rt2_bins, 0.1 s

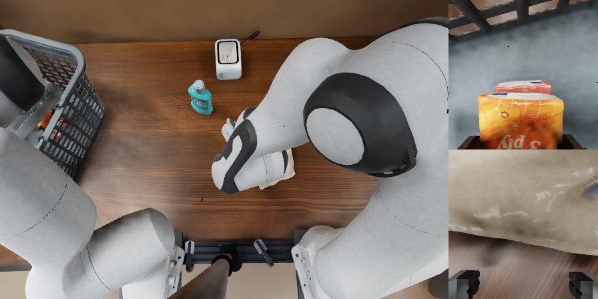R 278 -9 26, -7 13 -99, -90 -43 1, 78. L 399 589 87, -10 -15 -98, 86 -52 -1, 48. Camera 23 29 896, 32 1 -95, -2 -100 -1

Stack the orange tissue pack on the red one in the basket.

0 128 128 128 128 128 128 0 128 128 126 128 128 128 119
